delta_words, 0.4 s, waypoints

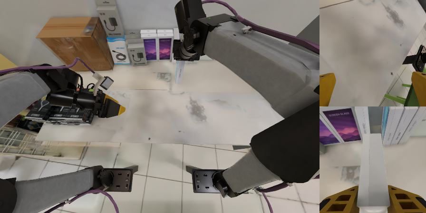R 97 322 411, 4 73 68, 100 2 -8, 27. L -170 376 187, 77 63 14, 58 -58 -57, 92. Camera 525, -1 90 43, 100 2 0

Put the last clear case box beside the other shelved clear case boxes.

R right 12 up 31 away 31 tipaway 16 ccw 2 tipright 2 close 27 L right 0 open 1
